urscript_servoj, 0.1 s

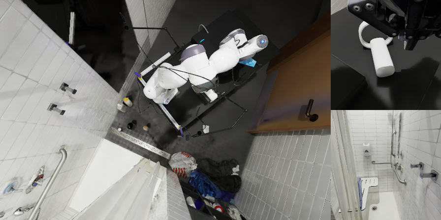R joints 106 27 59 -115 -8 142 -48, -630 170 664, -28 -20 -94, -54 84 -2, 1. Camera 199 300 1770, -11 -13 -98, -77 64 0
servoj([1.8468, 0.4739, 1.0247, -2.0023, -0.1408, 2.4749, -0.8457])
rq_move(253)

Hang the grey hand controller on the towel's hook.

servoj([1.8529, 0.4866, 1.0254, -2.0009, -0.1506, 2.4744, -0.8672])
rq_move(137)
